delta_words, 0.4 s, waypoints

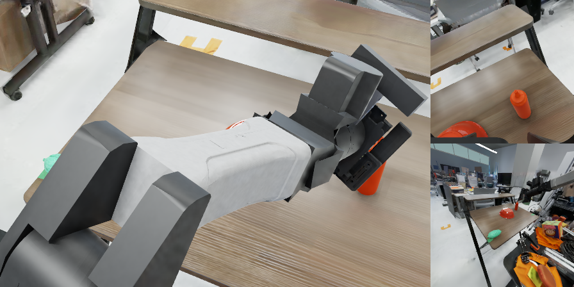R 173 559 483, 51 54 67, 66 25 -71, 67. Camera 698, 0 75 66, 100 0 0

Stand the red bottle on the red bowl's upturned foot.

R right 22 down 33 near 7 tipnear 7 ccw 4 tipright 7 open 1
